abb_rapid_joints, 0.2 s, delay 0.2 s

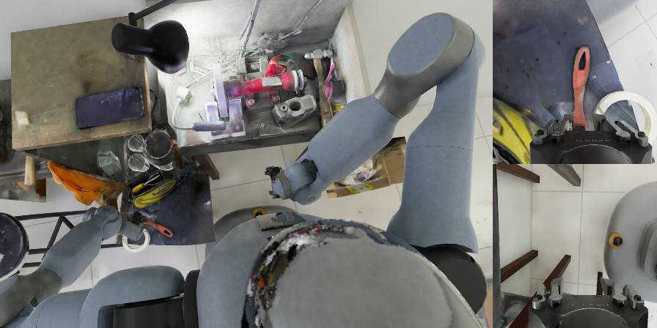R joints -143 -76 64 128 -94 30 -32, 228 -36 290, 15 19 -97, -98 -10 -17, 55. L joints 66 -23 21 -79 38 -12 31, 150 462 53, -4 -7 -100, -86 52 0, 28. Camera 117 52 1249, 19 -2 -98, -13 -99 0
T_ROB_R: MoveAbsJ [-143.1,-75.6,64.1,128.1,-94.0,30.3,-32.3], vmax, fine, tool0;
T_ROB_R: g_MoveTo 54.7;
T_ROB_L: MoveAbsJ [66.4,-22.5,21.1,-79.5,38.1,-12.1,30.8], vmax, fine, tool0;
T_ROB_L: g_MoveTo 27.9;

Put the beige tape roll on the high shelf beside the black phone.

T_ROB_R: g_MoveTo 55.6;
T_ROB_L: MoveAbsJ [77.3,-18.5,17.4,-78.2,14.5,-7.8,22.2], vmax, fine, tool0;
T_ROB_L: g_MoveTo 28.6;
